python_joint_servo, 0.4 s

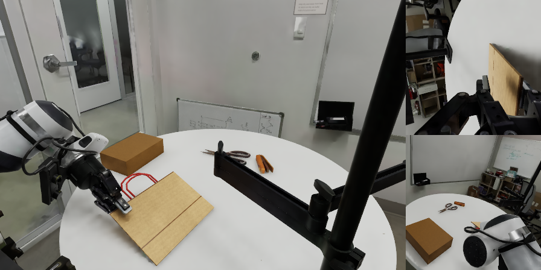R joints 63 66 -32 -119 -20 131 63, 405 -1 67, -7 -88 -46, 8 46 -89, 34. Camera 108 -379 473, 79 45 -42, 49 -87 0
arm.servo_j([1.092, 1.147, -0.555, -2.070, -0.349, 2.294, 1.093])
arm.gripper.move(0.034)

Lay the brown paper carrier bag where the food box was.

arm.servo_j([1.079, 1.197, -0.501, -1.981, -0.329, 2.258, 1.078])
